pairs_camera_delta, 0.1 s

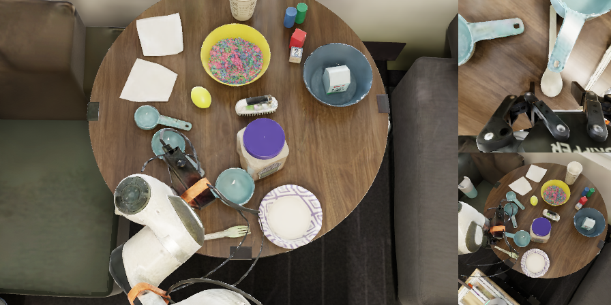R -117 144 1207, 14 20 97, 59 77 -25, 63. Camera 1219, 0 -30 -95

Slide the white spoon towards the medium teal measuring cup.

position x=+4 y=+2 z=+10 rotation rx=-0.1 ry=+0.0 rz=+0.2
